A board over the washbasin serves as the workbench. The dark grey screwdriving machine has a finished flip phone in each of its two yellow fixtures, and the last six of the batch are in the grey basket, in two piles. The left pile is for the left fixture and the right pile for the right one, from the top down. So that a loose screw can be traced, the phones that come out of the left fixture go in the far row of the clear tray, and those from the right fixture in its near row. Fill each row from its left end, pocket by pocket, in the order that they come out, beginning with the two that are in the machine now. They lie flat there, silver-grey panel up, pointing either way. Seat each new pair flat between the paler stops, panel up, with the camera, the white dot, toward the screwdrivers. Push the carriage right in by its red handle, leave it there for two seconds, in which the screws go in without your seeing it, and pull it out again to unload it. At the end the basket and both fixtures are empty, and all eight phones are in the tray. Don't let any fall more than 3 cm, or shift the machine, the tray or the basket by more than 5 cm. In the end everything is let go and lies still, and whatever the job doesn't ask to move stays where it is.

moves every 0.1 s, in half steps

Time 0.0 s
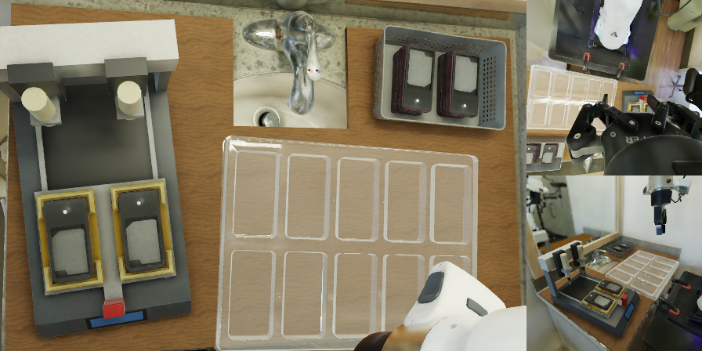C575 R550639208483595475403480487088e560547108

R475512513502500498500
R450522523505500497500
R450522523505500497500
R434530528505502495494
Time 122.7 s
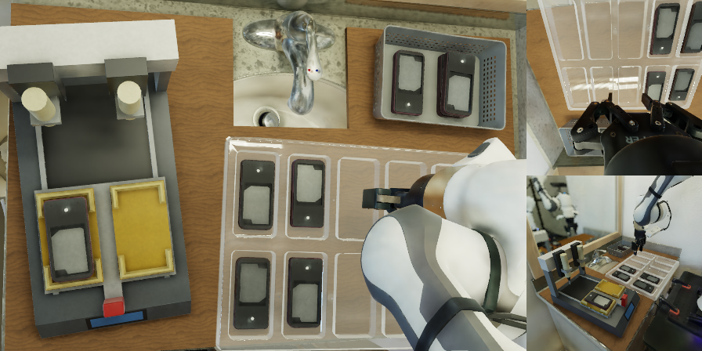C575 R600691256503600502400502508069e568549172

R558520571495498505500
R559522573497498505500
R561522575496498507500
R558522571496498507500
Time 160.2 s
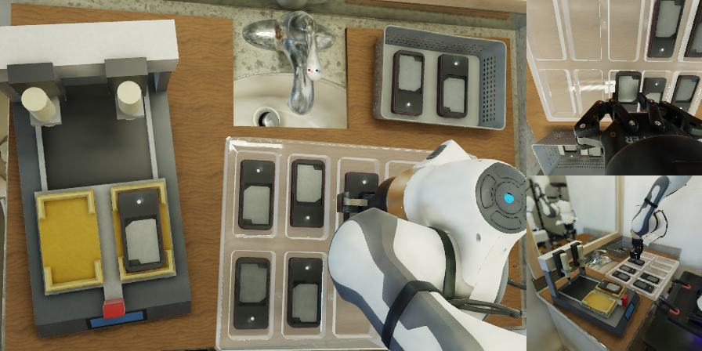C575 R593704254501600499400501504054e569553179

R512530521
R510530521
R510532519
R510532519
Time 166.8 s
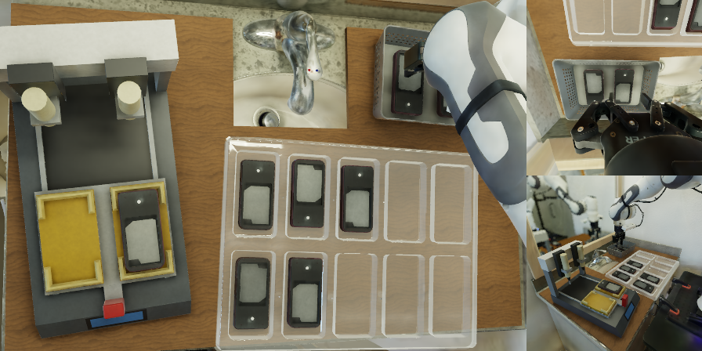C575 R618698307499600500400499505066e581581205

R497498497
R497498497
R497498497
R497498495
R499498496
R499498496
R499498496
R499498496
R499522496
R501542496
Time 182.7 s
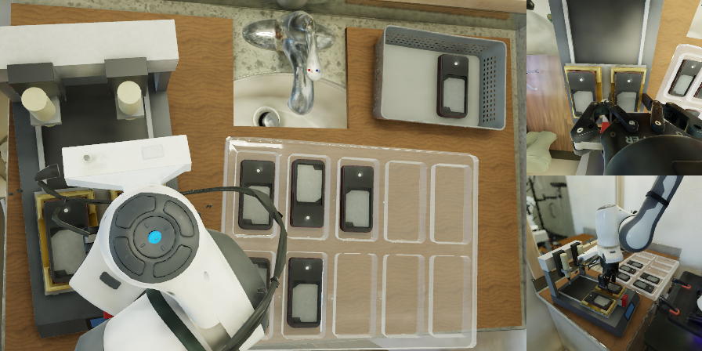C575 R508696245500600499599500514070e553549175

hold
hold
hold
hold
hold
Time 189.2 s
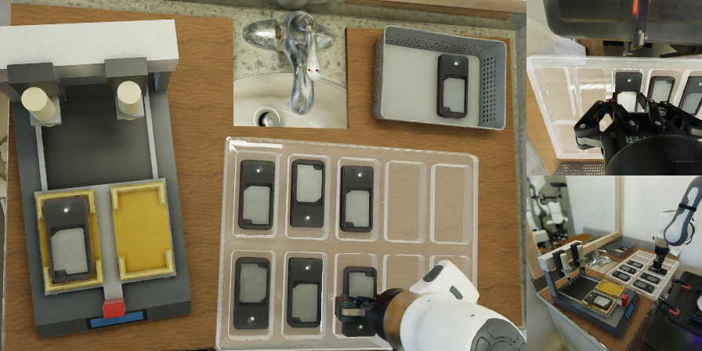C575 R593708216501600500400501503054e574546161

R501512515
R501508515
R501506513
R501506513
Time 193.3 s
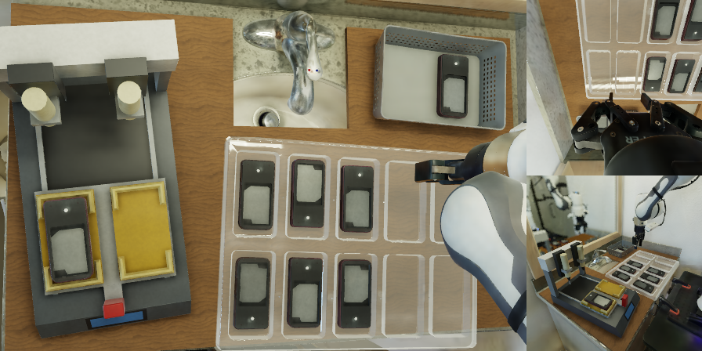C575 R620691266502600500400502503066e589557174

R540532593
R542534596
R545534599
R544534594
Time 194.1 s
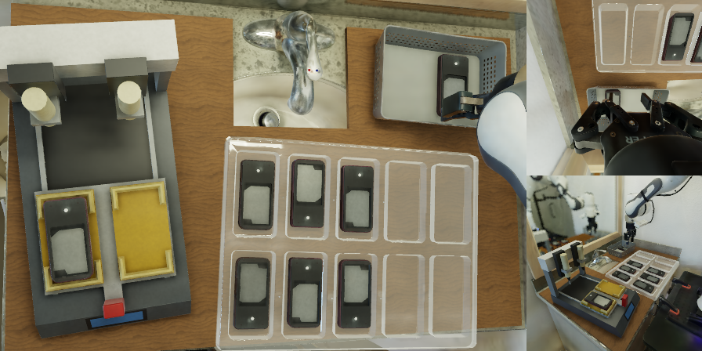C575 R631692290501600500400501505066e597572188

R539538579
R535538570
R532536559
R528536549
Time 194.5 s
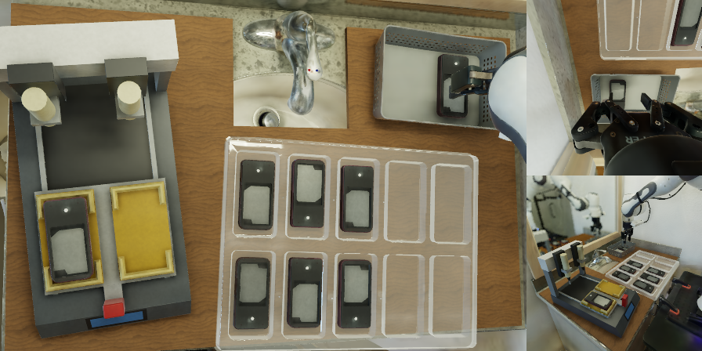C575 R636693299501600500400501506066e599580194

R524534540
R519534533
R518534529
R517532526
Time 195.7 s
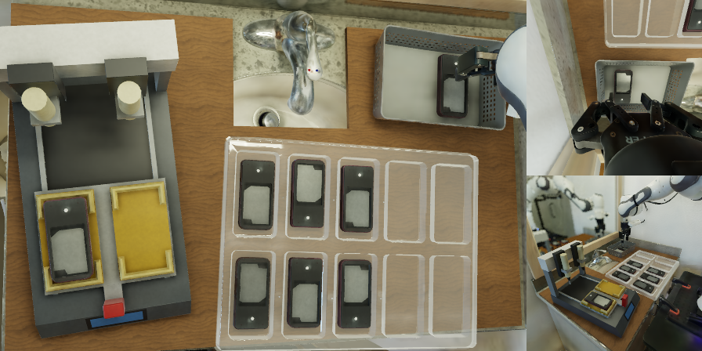C575 R640696306501600499400501505066e600590200

R502520502
R499508504
hold
R498494502
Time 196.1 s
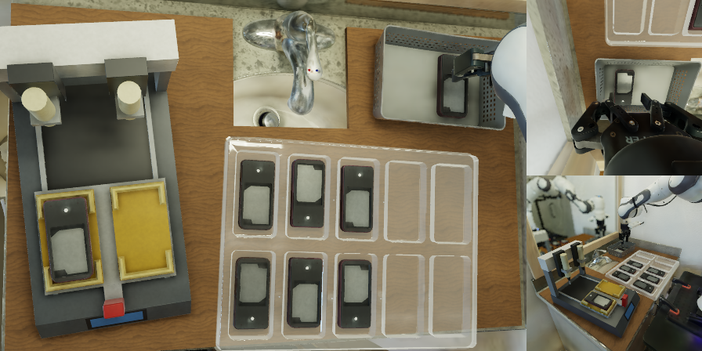C575 R640698307500600499400500504066e600592201

R498494500
R497496497
R497498495
R497498495
R497498495
R497498495
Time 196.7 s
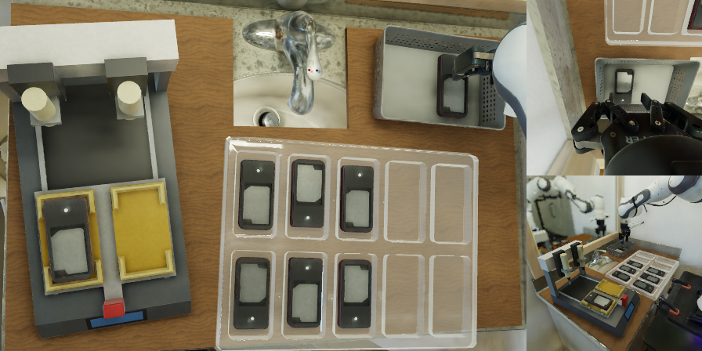C575 R640698307500600500400500504066e600592201

R499498496
R499498496
R499522496
R499542496
R499548496
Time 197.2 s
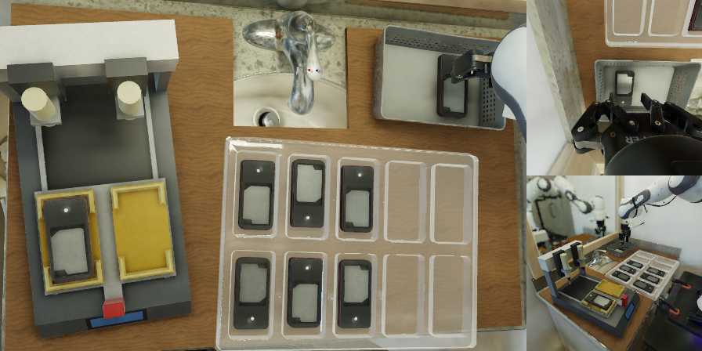C575 R640699306500600499400500504066e600592201

R498556502
R498554510
R499550512
R501544515506498499500
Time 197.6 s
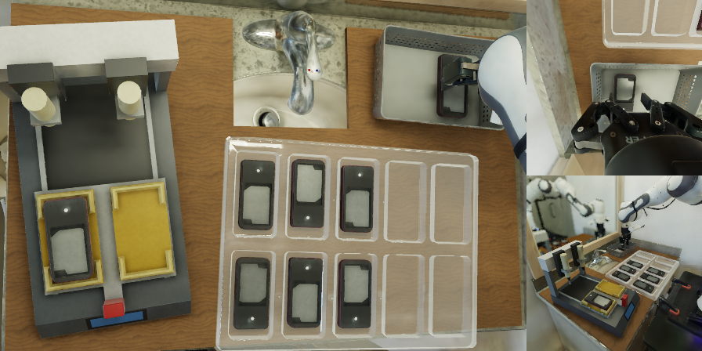C575 R639706304499600497400499504066e601595202

R503534515506498499500
R503530515507500497500
R505528515
R503528515
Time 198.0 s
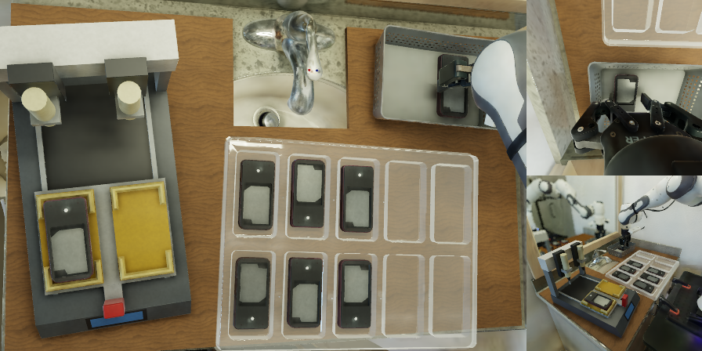C575 R640709305499600498400499504066e601597202

R503532513
R501530515
R501524515
R503518515
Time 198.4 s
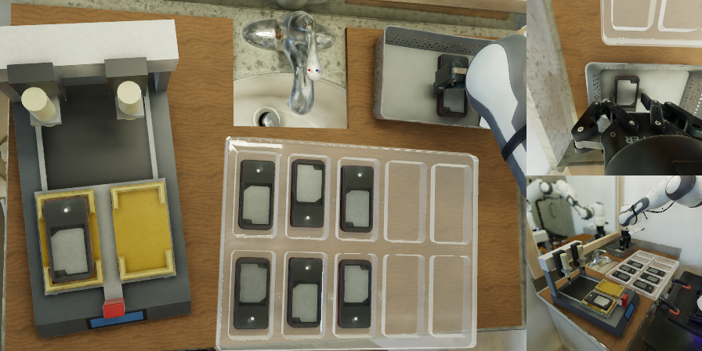C575 R639711304499600498400499504066e601598202

R503514515
R505512515
R503512515
R503510513
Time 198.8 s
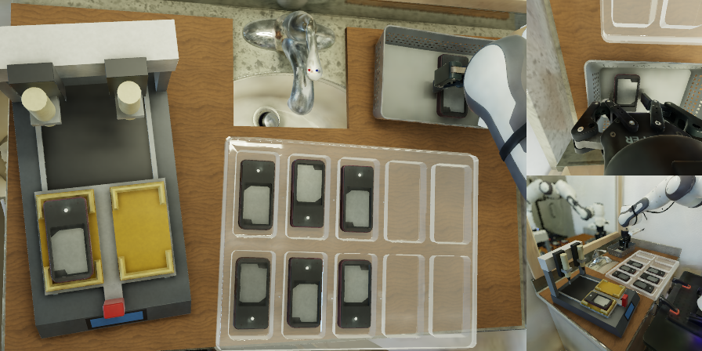C575 R639712305499600499400499504066e601598203

R502508509
R503504505
R505500503
R505498503
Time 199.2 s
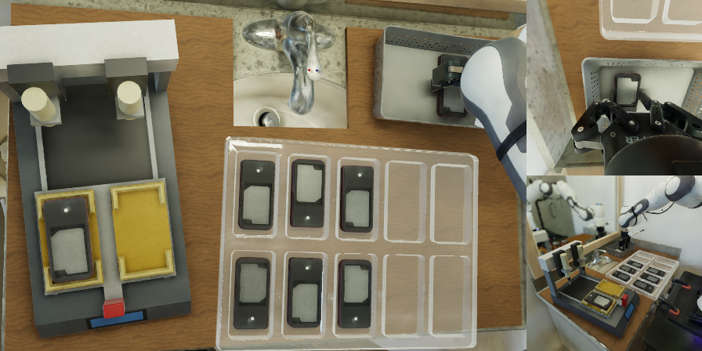C575 R639713306499600500400499504066e601599203

R504498501
hold
hold
hold
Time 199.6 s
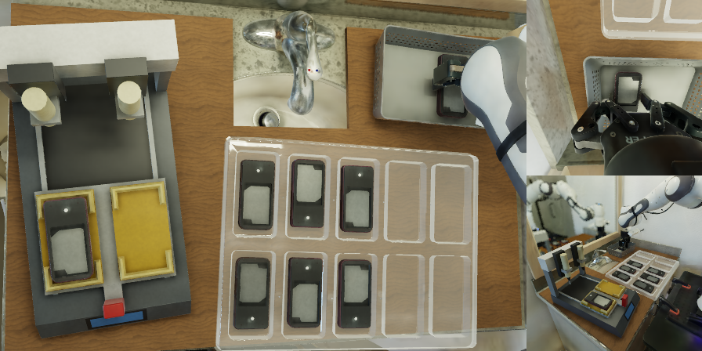C575 R640713307500600500400500504066e601599203

R500502498498500502460
R500502498498500502460
R500500498498500502460
R498498498498500502460
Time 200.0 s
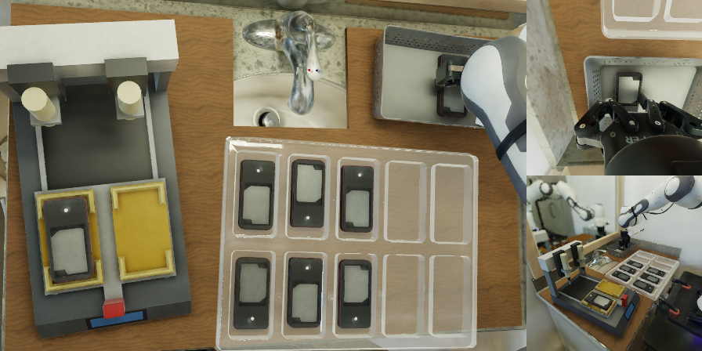C575 R640713307500600500400500504055e601599203

R498472498498500502460
R498446498500500502460
R497408497
R493374496
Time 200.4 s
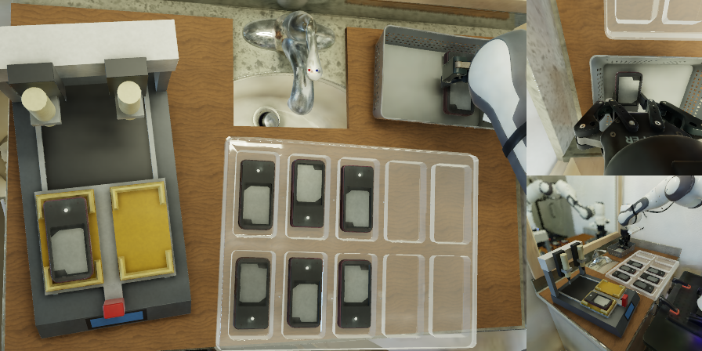C575 R641710307501600500400501504055e601599203

R479352485500496502490
R465344475
R442372456499496506490
R424404438499494506490
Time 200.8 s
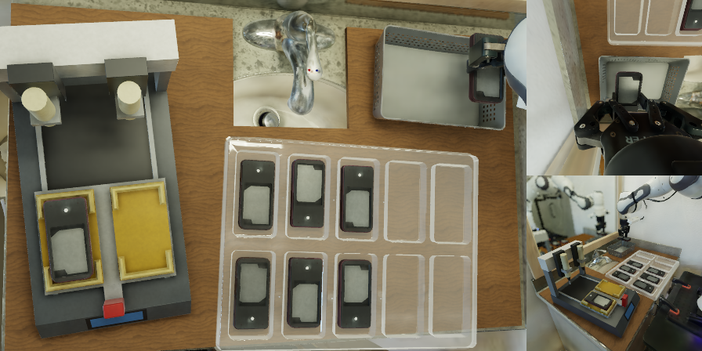C575 R639688308503600501400503503055e598587199

R418434428498494508490
R410460418498496508490
R407474415501498506490
R408482417
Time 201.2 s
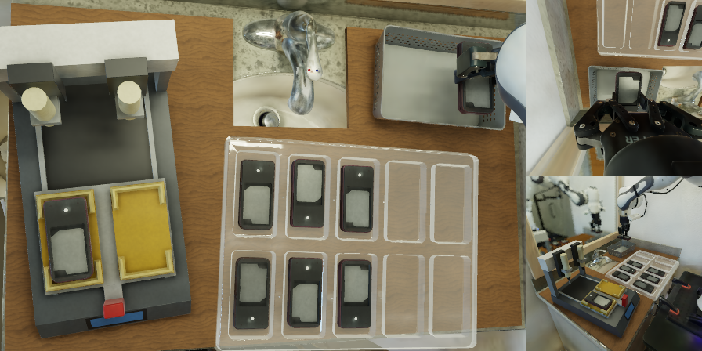C575 R630682302502600499400502501055e594577195

R407484415503498505490
R405486413
R409484414
R409484414503498503490
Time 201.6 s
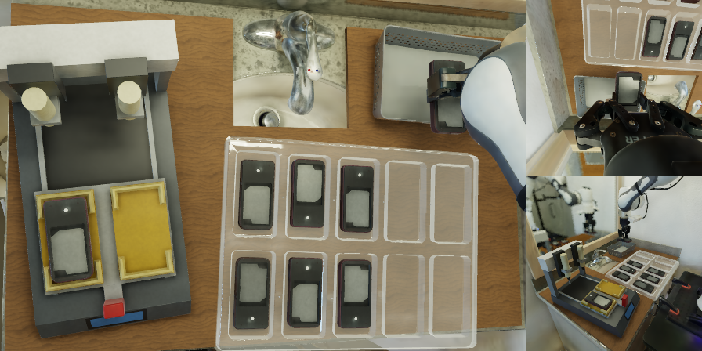C575 R617682293501600498400501499055e589567188

R407484413
R410484416
R411486414504498501490
R411486414
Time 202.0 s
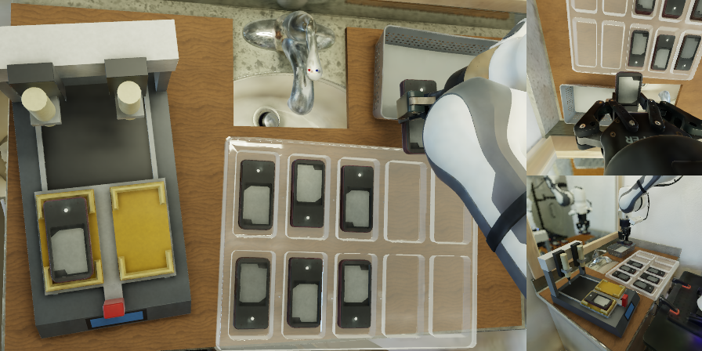C575 R605682285500600498400500497055e584560183

R414486417
R412486416
R412486416504500501490
R416486419
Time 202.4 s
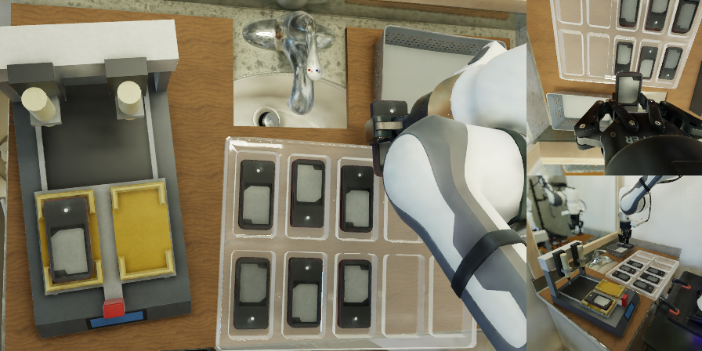C575 R593682277500600498400500496055e578554177

R415486421504498499490
R413488423
R415488425
R414488427504500499490
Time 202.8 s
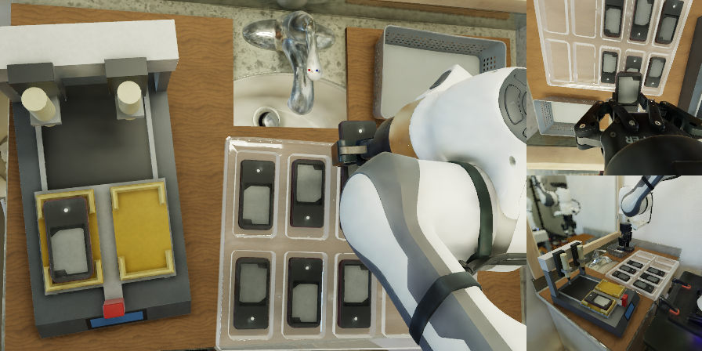C575 R582682270500600498400499494055e573550173

R414488427
R418488430504500499490
R417490432
R415492433507498497490
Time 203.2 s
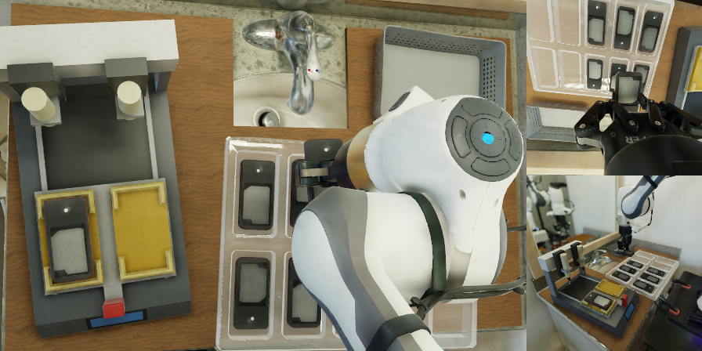C575 R568681262499600497400499493055e565547167

R420492437507498497490
R418494438505500497490
R417494440
R420494445505500497490
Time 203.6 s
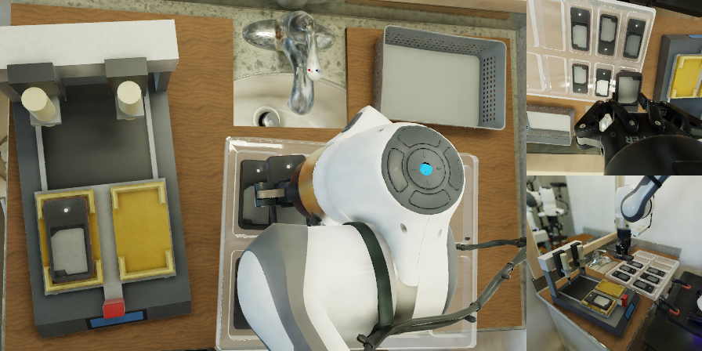C575 R554681256499600497400499491055e559545163

R419494451505500497490
R418496453505500497490
R422496457507500497490
R419498461507500497490
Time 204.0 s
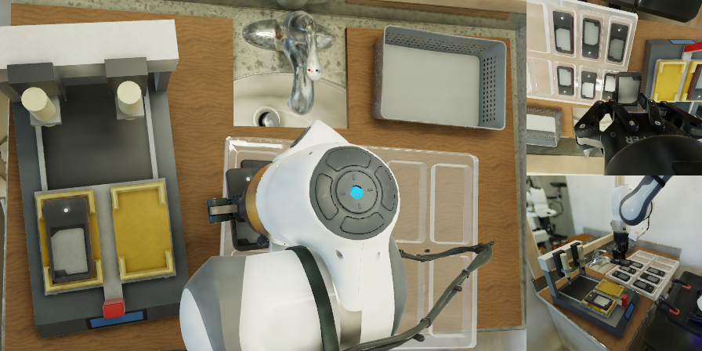C575 R540681252499600498401499489055e555544160

R418500463
R421500468
R419502469504500499490
R418504471
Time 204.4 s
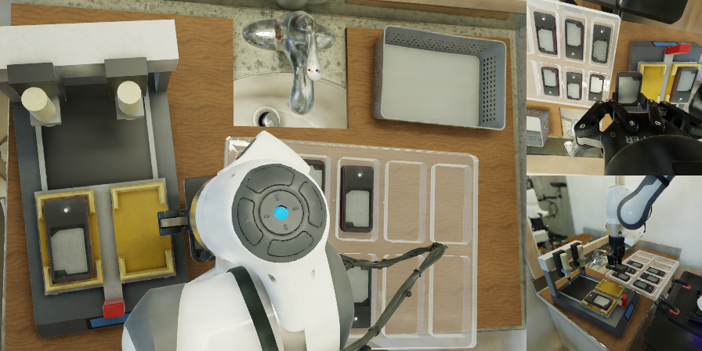C575 R527681249500600498401499488055e552544159

R422504474
R421514478504500499490
R426522481
R434526485502498500490
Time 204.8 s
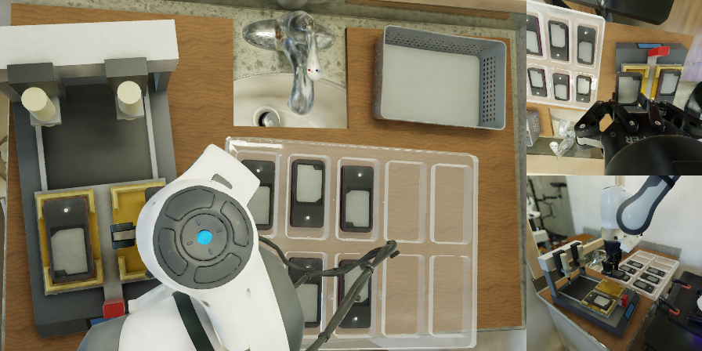C575 R516682246501600499401500488055e551544160

R449534490
R462536495
R472538498
R478534497
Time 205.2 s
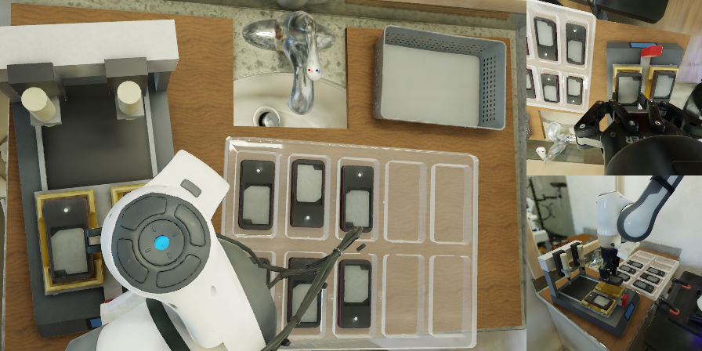C575 R509686245501600499401501487055e552545165

R484526498
R490522500
R496520501
R498522500
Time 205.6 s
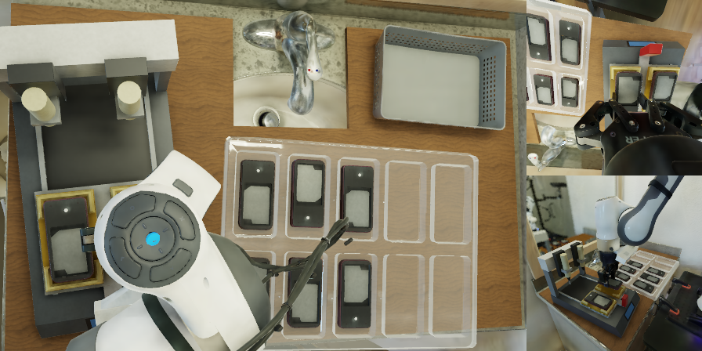C575 R507690245500600498401500487055e554547170

R498522498
R498522498
R498516498
R498510498
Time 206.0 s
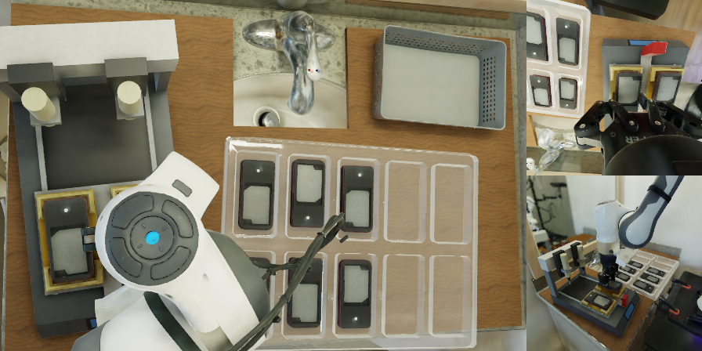C575 R507692245500600498401500487055e554548172

R498504500
hold
hold
R501502496
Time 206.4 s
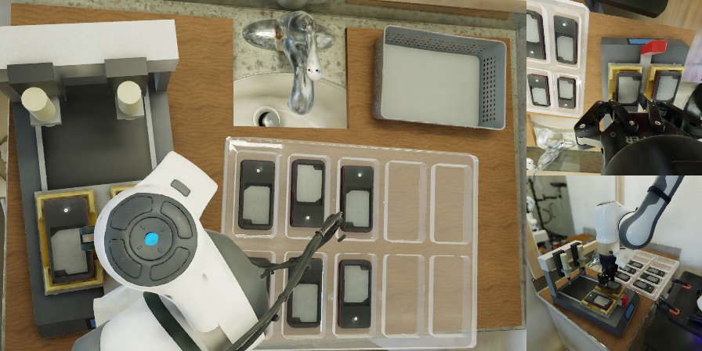C575 R507693245499600499401499487055e554548173

R503502495
R505502495
R505502495
R505500497
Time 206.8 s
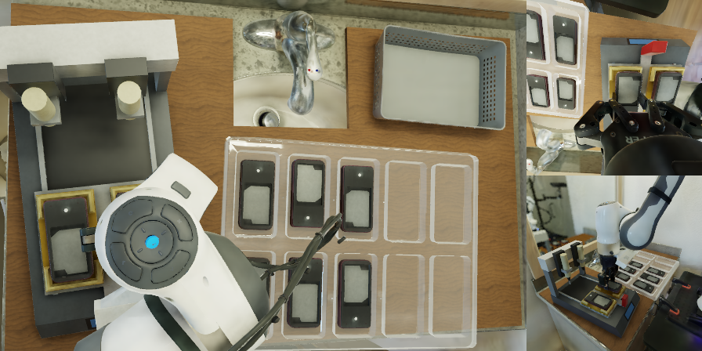C575 R507693245499600499401499487055e554548173

R502498498
hold
R502496500
R502496500
R502502500
R502508500
R502514500
R502520502
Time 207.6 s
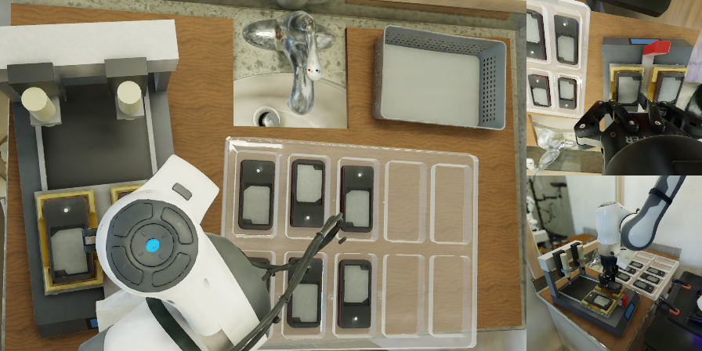C575 R508694245500600500401500487055e554549173

R498522502500498500490
R496520501
R492516500
R492512500
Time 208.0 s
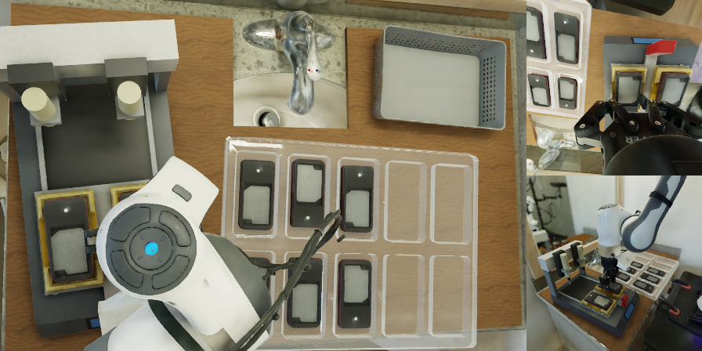C575 R508695245501600501401501486055e554549174

R492510500
R494508501
R494508501
R494508501
R495506503
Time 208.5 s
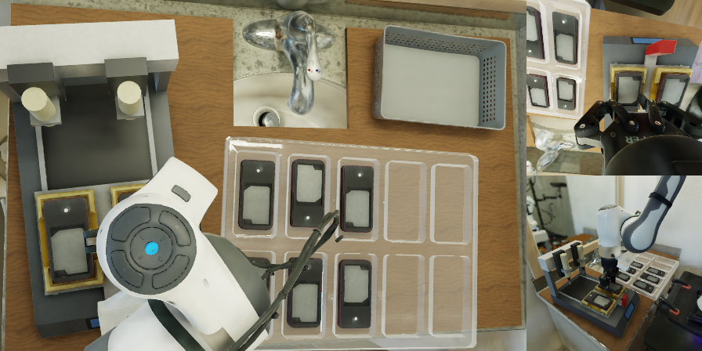C575 R508696245501600501401501486055e555549175

R495504503
R496502501
hold
hold
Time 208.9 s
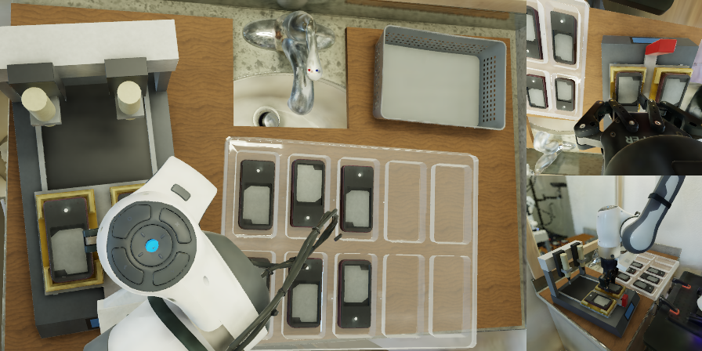C575 R508696245500600500401500486055e555550175

hold
R500500502500500500515
R500500502498500500515
R500500502500500500515
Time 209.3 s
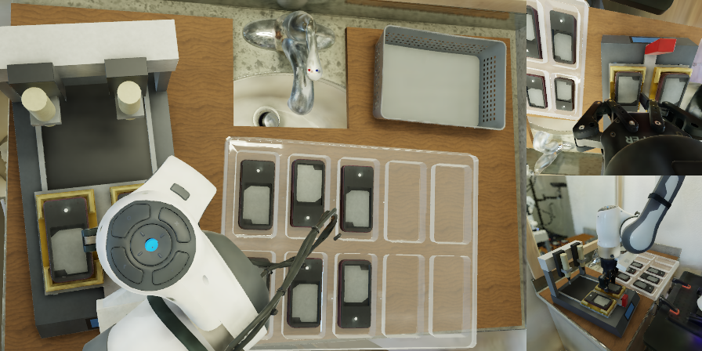C575 R507696245500600500401500486065e555550175

R500500500498500500509
R503472497
R504444493
R495418466498500500492
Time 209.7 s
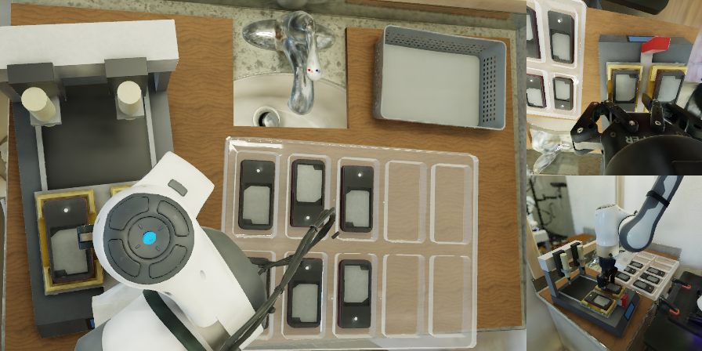C575 R506695245499600499401499487070e555550175

R491400439500498498492
R493418412503498495489
R502446394504498491495
R513472396505498489500
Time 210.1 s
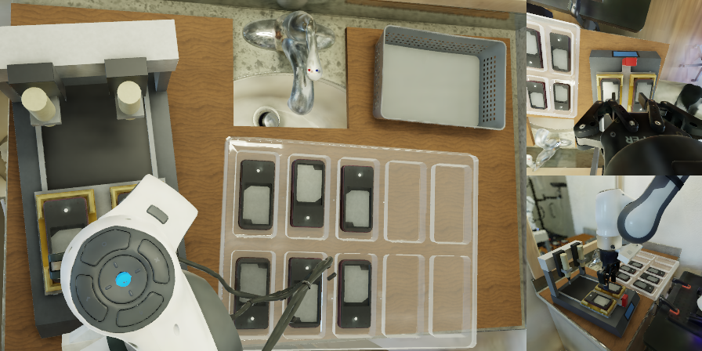C575 R499683236497600498401496487056e548544159

R514492401504498491500
R514502413504498493500
R511508425503498495500
R514518446
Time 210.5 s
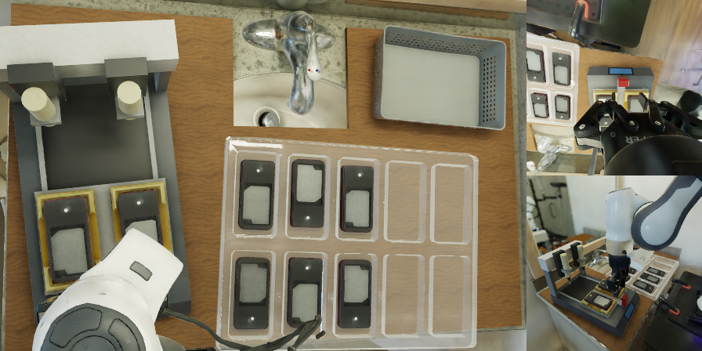C575 R497683225499600498401499487056e543543148

R517526463
R517530477
R516530483
R513524489
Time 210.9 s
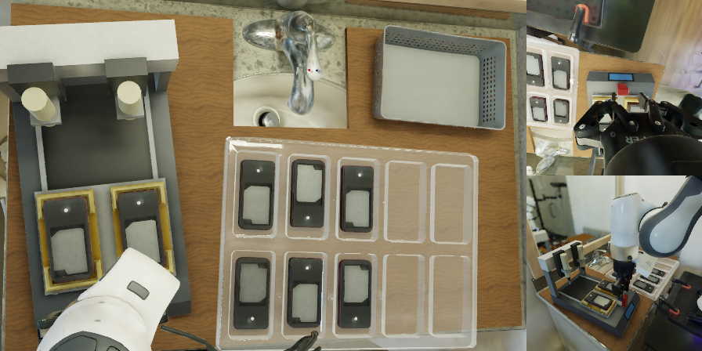C575 R497687220500600498401500486056e542543146

R514524493
R515526497
R515528499
R515530499
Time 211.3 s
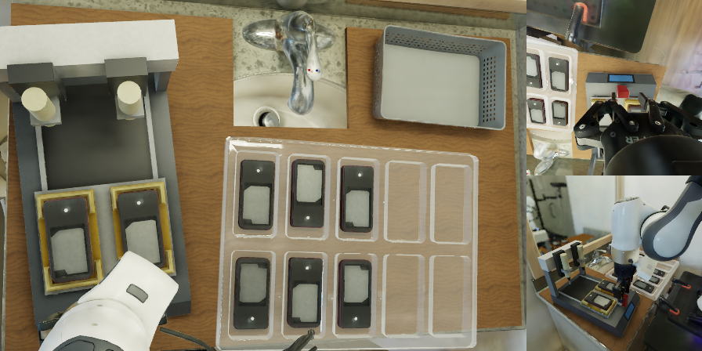C575 R497689219500600499401500486056e543543149

R513528499
R513520499
R513514499
R513510499
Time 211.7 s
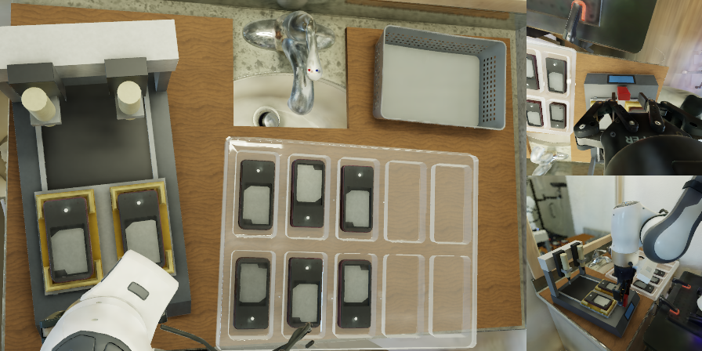C575 R497691219500600498401500486056e544543152

R512506501
R512506501
R513506499
R511504498
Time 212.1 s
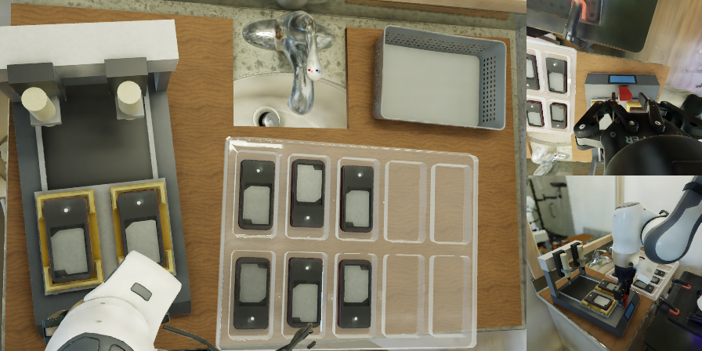C575 R498692219500600499401500486056e544543153

R506502499
hold
hold
hold
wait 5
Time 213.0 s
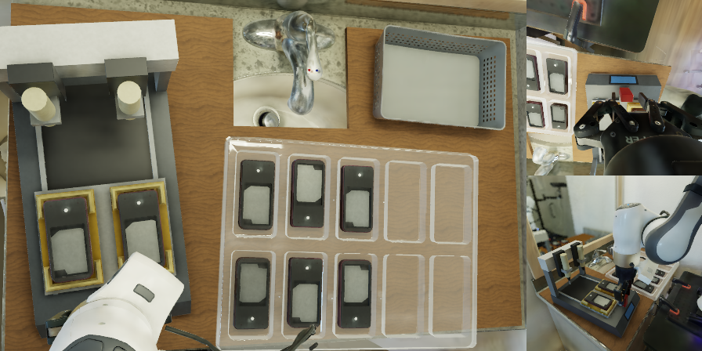C575 R498692219500600500401500486056e544543153

R502498500500500500460
R502500500500500500460
R502500500500500500460
R500500498500500500460
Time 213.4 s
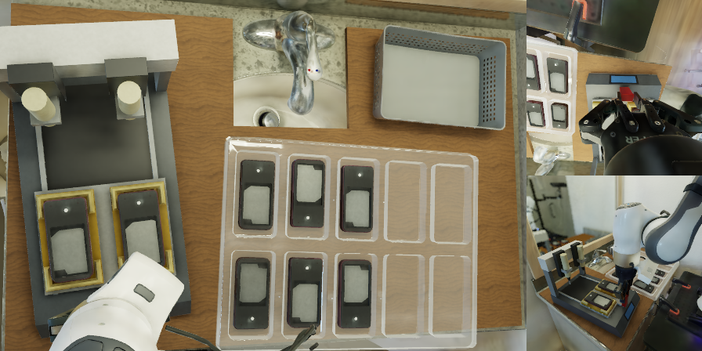C575 R499692219500600500401500486034e544543152

R500500498500500500466
R498502498500500500473
R497500524500500500473
R492500552500500500473
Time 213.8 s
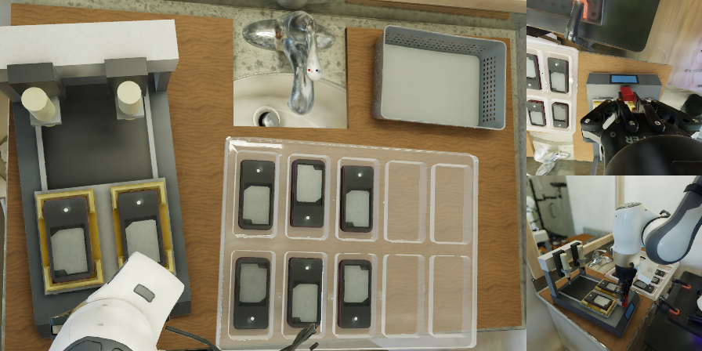C575 R499692220501600501401501486027e544543154

R488500579
R485500603
R484500605495502505490
R483500611495502505490
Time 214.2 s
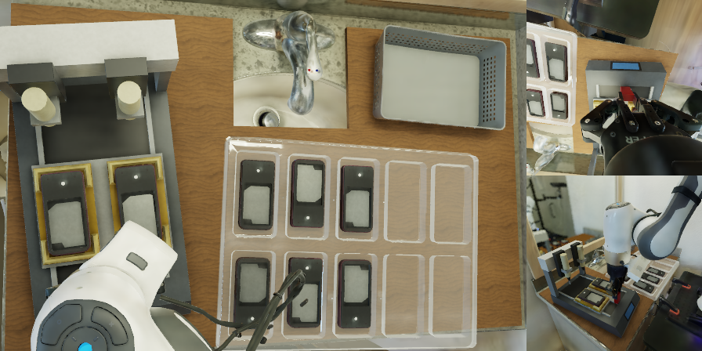C575 R497692230502600502401502486027e549545163

R483500611495502505490
R485500593495502503490
R487502585
R488502577
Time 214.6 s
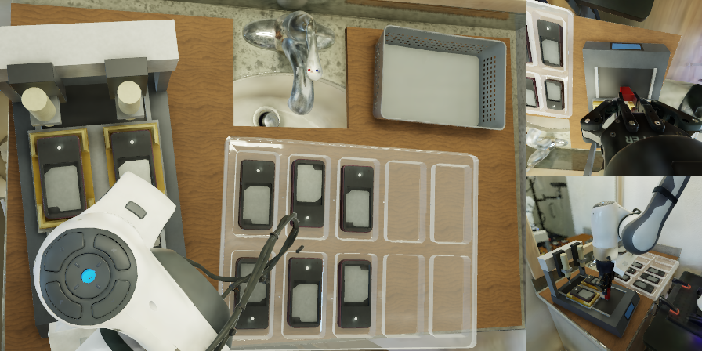C575 R496692242500600501401500486027e553549174

R488502569
R490502561
R491502555
R493502550
